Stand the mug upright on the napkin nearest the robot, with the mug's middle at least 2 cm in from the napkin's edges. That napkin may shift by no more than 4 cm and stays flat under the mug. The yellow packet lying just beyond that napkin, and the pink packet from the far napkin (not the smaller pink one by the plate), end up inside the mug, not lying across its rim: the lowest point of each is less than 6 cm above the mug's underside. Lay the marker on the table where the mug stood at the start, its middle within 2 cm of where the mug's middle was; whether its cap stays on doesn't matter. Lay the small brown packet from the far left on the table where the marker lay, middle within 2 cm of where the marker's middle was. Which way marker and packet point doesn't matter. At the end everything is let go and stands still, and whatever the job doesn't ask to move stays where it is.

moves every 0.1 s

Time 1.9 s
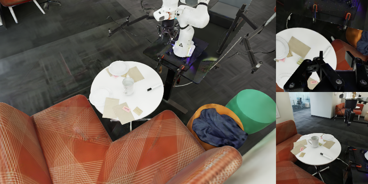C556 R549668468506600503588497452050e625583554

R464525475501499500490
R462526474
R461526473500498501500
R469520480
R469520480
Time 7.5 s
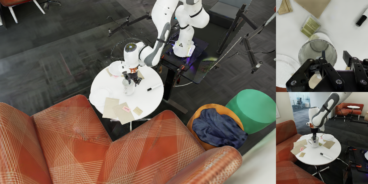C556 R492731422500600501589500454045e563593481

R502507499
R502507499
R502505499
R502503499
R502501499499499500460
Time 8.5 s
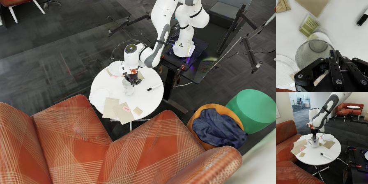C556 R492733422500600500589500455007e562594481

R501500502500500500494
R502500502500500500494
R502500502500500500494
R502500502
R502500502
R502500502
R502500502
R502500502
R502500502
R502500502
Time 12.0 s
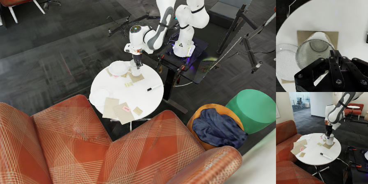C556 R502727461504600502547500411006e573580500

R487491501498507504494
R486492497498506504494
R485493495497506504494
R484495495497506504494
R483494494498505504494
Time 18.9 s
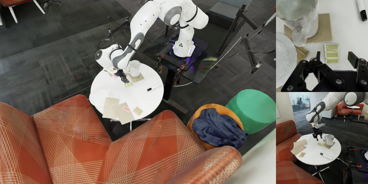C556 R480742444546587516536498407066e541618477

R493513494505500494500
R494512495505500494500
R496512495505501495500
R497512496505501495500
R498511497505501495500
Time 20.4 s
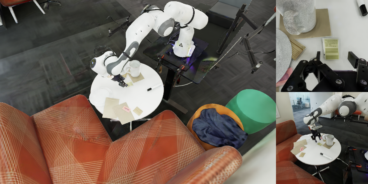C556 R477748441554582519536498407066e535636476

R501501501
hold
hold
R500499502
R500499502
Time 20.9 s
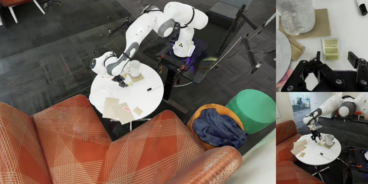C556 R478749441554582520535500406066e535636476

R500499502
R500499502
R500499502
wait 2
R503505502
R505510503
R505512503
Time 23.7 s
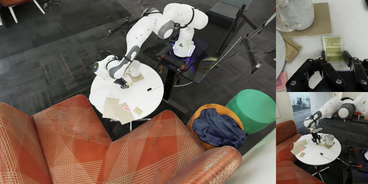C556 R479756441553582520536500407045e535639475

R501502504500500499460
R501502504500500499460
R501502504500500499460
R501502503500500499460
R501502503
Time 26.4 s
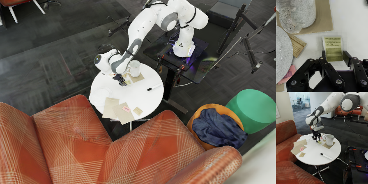C556 R475748441540591513532500405044e540623477

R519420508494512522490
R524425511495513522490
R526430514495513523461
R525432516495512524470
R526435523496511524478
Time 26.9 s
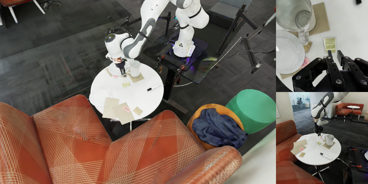C556 R476727444517598504521501402016e556597483

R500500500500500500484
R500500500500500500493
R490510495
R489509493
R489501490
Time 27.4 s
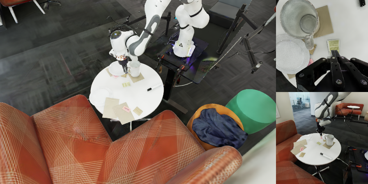C556 R479726448511599505518503402000e561592486

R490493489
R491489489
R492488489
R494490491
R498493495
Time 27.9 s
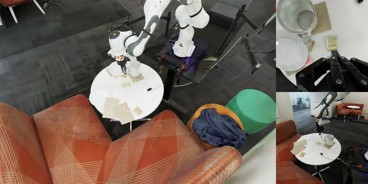C556 R477724446510599504518502402000e560592485

R500497498
hold
R502500501
hold
hold
hold
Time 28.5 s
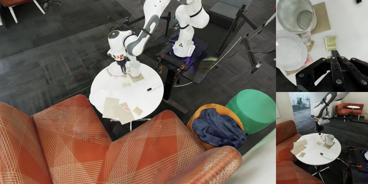C556 R477724445511599503518501402000e559593485

R498511498501499494540
R495522495502497488540
R488535491503496482540
R480546488504495479540
R480540489504496485540
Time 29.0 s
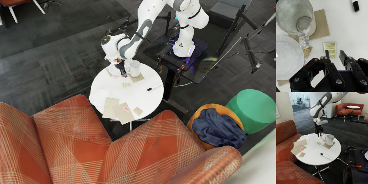C556 R477730444529595506522499402033e551602482

R479541488504496486538
R482537487504496486529
R483532487504497487521
R484527489503498490512
R485525491503498492500
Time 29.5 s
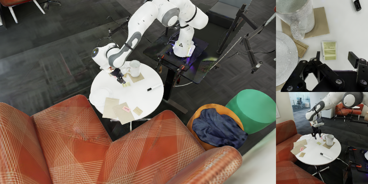C556 R474740442544589510525499403067e539620478

R487522492503498493500
R489519493503498494500
R490518493503498495500
R491517494503498496500
R491517495503499496500
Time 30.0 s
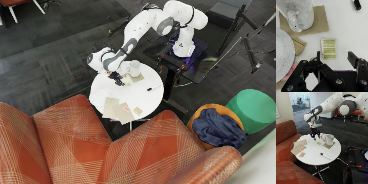C556 R472744440552584513528498404066e534635478

R492517495503499496500
R493517496503499497500
R494515496503500499500
R495512497503500500500
R497509497503500501500
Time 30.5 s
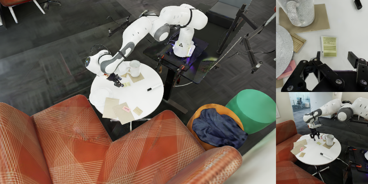C556 R470747439556581514529496405066e530647480

R498507497504501501500
R499506498504501502500
R500506498504501502500
R501506499503501501500
R501505500503501501500
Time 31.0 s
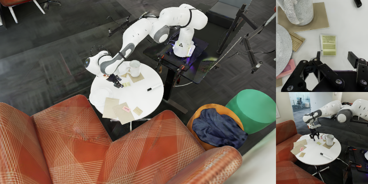C556 R470749438556581515529497404066e530650480

R501503500
hold
R499499502
R499498502
R499498502
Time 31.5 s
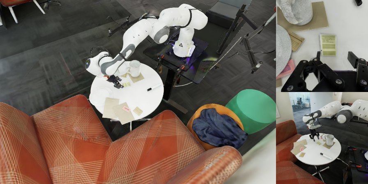C556 R470749438556582516528499404066e530651479

R500499502
R500499502
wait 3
R507501507
R513501511
R513501511
R513504509
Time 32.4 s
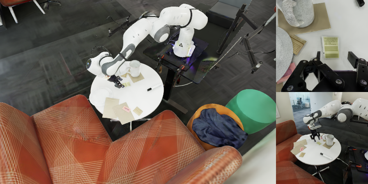C556 R472751440557581516527501404066e531648479

R511507507
R509508505
R507509504
R504509503499498502500
R503507502498498502500
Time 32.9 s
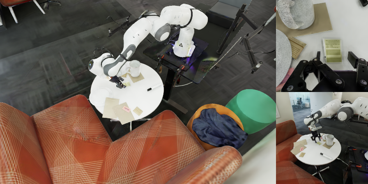C556 R474754442557581517527501404066e531646478

R501507501498498502500
R501508501498498502500
R500508501498498502500
R500508501498498502500
R499507500498498502500
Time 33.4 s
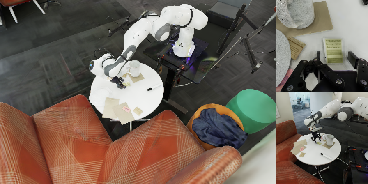C556 R475756442557581517526501404066e531646478

R499506500498498501500
R499505500498498501500
R499505500498498501500
R499505500498498501500
R499505500498498501500
R499505499498498502500
R499504499
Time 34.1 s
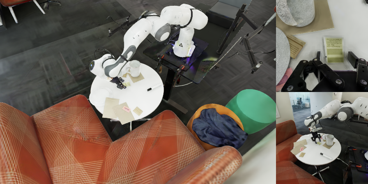C556 R474757442556581516528500404066e532646478

R500501500
hold
R501499500500500500460
R501499500500500500460
R501500500500500500460
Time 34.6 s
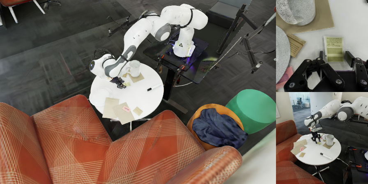C556 R474756442555582517529500404050e532645478

R502500500500500500460
R503501500500500499460
R503501500500501499460
R503501500500501499460
R503501500500501499460
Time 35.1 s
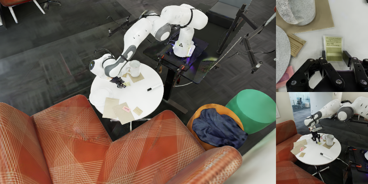C556 R474756442555582517529500404044e532645478

R503501500
R503501500
R503501500
R503501500
R503501500
R502501500
hold
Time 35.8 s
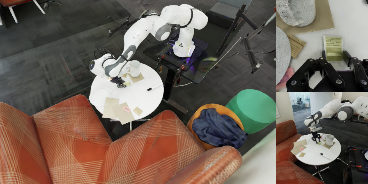C556 R474756442555582517529500404044e532644478

hold
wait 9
R500490499499501502490
R500479499499502504490
R500461499497504511490
R500444500495506517490
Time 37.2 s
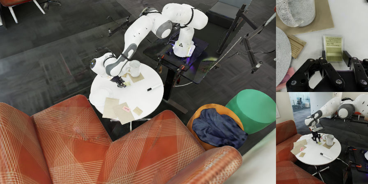C556 R474756443553584515527500404044e533640478

R503429502495508521490
R512422508495509521490
R527428518497511519490
R540442529498512517490
R548456538500512515490
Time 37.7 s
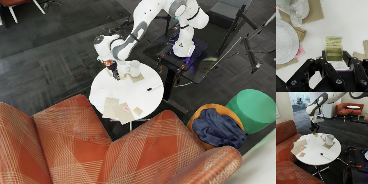C556 R464726436521598502520497402044e548607480

R550463543501512516490
R548466548501511518490
R542461546499510521490
R536461543498509522490
R532463540497508522490
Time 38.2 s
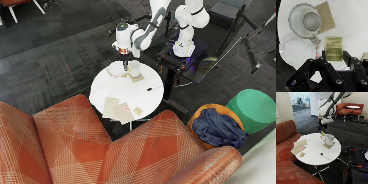C556 R480716454496600503506503400044e569584494

R524469530496506518490
R520477527496506517490
R513481524497506517490
R508484522497506516490
R503484516497505513490
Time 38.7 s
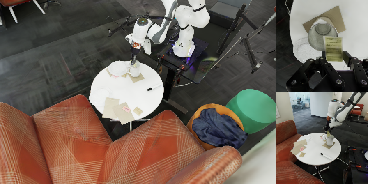C556 R491715466478598503500503400044e580576508

R498483513497505512490
R492481511498504511490
R488481511498504510490
R485481511498504509490
R482481511499504509490
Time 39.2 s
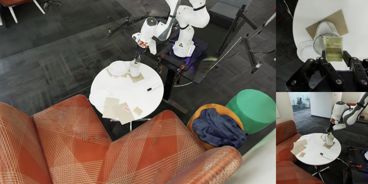C556 R497716469471596502498501400044e582574514

R480481511499504509490
R479481511499504509490
R479482511499504509490
R478482510500504507490
R477483509500504506490
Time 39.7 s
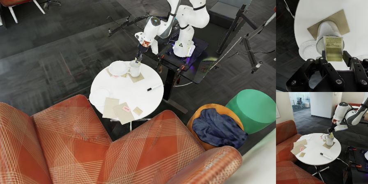C556 R499716471466594501496500400044e584574517

R476483507500503505490
R475483506501503505490
R474483506501503505490
R474483505501503505490
R475483504501502505490
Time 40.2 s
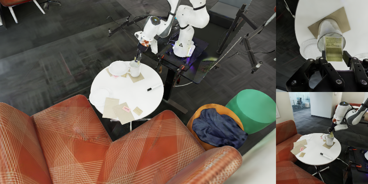C556 R497714472464593501494499400044e584574517

R481487503501501504490
R488492502
R496497501
hold
R502502499
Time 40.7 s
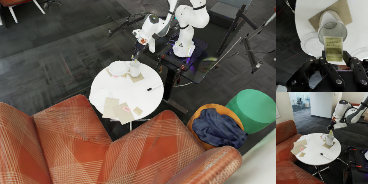C556 R492711473462592502493500400044e584574518

R502502499
R502502499
R501502499
R501501499
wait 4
R501511500
R502521500
R502530499
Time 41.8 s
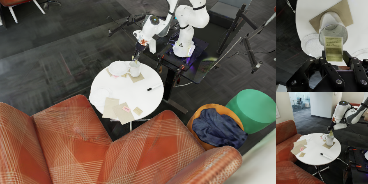C556 R494713473462592504493501400044e583574516

R500536498
R496537498
R493535498
R491529498
R491525498
